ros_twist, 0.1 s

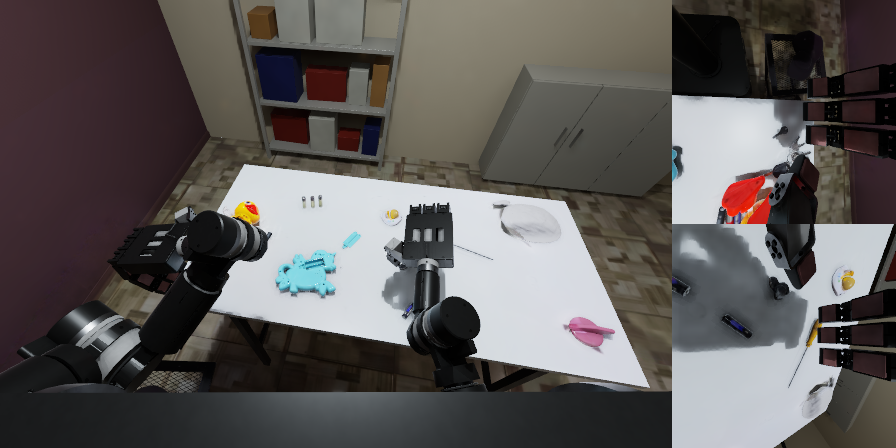R 579 -224 80, 70 45 -56, 51 -86 -6, 59, tips -25 92 161, -24 151 177, -28 174 154, -26 193 126. L 515 393 108, 82 25 -52, 52 -70 49, 33, tips -19 -100 155, -33 -129 148, -40 -147 122, -38 -169 98. Base. Camera 111 2 747, 64 0 -77, 0 -100 0

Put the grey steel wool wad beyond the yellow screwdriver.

right_twist: {linear: {x: 0.024, y: 0.021, z: -0.019}, angular: {x: -0.64, y: 0.21, z: -0.74}}
right_gripper: {position: 0.059}
right_thumb: {thumb_x: 0.000, thumb_y: 0.000, thumb_z: 0.000}
right_index: {index_x: 0.000, index_y: 0.000, index_z: 0.000}
right_middle: {middle_x: 0.000, middle_y: 0.000, middle_z: 0.000}
right_ring: {ring_x: 0.000, ring_y: 0.000, ring_z: 0.000}
left_twist: {linear: {x: 0.004, y: -0.001, z: -0.004}, angular: {x: 0.00, y: -0.05, z: 0.01}}
left_gripper: {position: 0.033}
left_thumb: {thumb_x: 0.000, thumb_y: 0.000, thumb_z: 0.000}
left_index: {index_x: 0.000, index_y: 0.000, index_z: 0.000}
left_middle: {middle_x: 0.000, middle_y: 0.000, middle_z: 0.000}
left_ring: {ring_x: 0.000, ring_y: 0.000, ring_z: 0.000}
cmd_vel: {linear: {x: 0.000, y: 0.000}, angular: {z: 0.00}}
